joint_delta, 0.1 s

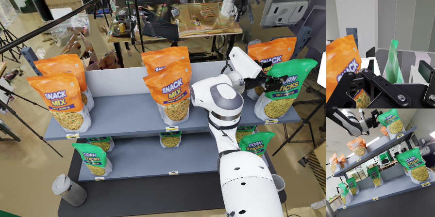R joints 58 -26 -63 -109 -116 111 -85, 571 -378 704, 36 -93 2, -93 -36 0, 81. Camera -7 -1 1182, 64 6 -77, 4 -100 -5

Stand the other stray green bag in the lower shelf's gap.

R536523445538520526499499
